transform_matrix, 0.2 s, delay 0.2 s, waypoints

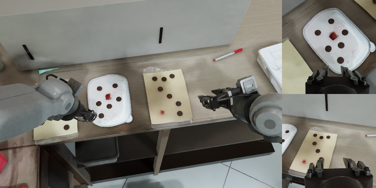R 497 -255 154, 62 16 -77, 26 -97 0, 53. L 537 145 43, 26 -21 -94, -65 -76 0, 35. Camera 118 27 916, 48 -8 -88, -16 -99 0
right matrix: 0.744 0.256 0.617 0.497 0.196 -0.967 0.165 -0.255 0.638 -0.002 -0.770 0.154; gripper: 0.053
left matrix: 0.718 -0.645 0.261 0.537 -0.608 -0.764 -0.214 0.145 0.338 -0.005 -0.941 0.043; gripper: 0.035

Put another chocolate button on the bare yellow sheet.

right matrix: 0.745 0.257 0.616 0.497 0.196 -0.966 0.166 -0.255 0.638 -0.003 -0.770 0.154
left matrix: 0.722 -0.640 0.264 0.539 -0.600 -0.769 -0.222 0.128 0.345 0.002 -0.939 0.041; gripper: 0.036
